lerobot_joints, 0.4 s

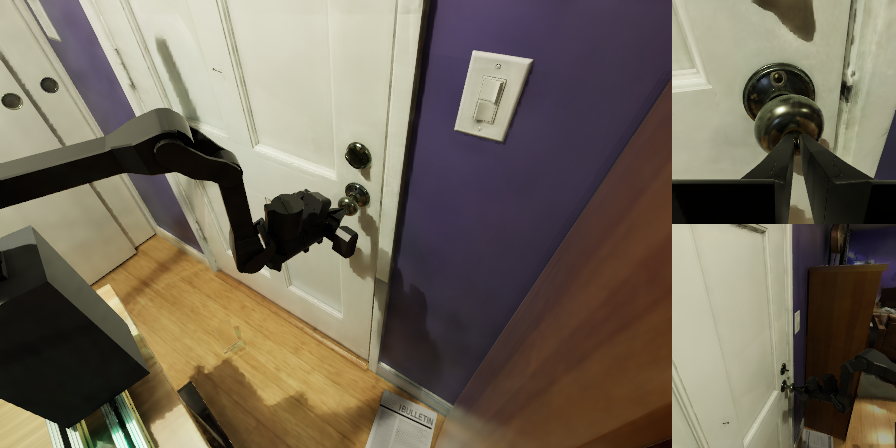R joints -16 178 85 80 -23 -1, 550 -88 -178, 97 13 -20, 12 -99 -7, 3. Camera 190 -505 332, 45 55 -70, 75 -66 -4
{"j1.pos": -16.2, "j2.pos": 177.8, "j3.pos": 85.2, "j4.pos": 80.0, "j5.pos": -23.3, "j6.pos": -1.2, "grip.pos": 4}

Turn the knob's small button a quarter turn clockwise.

{"j1.pos": -16.6, "j2.pos": 178.3, "j3.pos": 86.0, "j4.pos": 80.2, "j5.pos": -24.4, "j6.pos": 42.1, "grip.pos": 0}
